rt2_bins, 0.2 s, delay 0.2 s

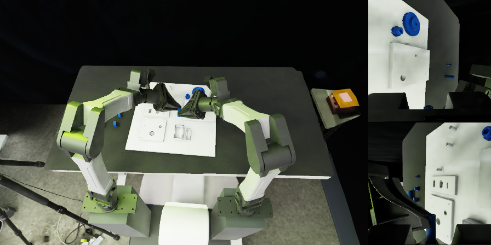R 328 -6 125, 33 80 -50, 0 -53 -85, 12. L 359 10 125, 32 -80 -51, 2 -53 84, 12. Camera -172 -42 878, 52 3 -85, 3 -100 -1

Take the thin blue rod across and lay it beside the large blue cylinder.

0 128 127 129 128 128 128 143 128 130 127 129 128 128 255
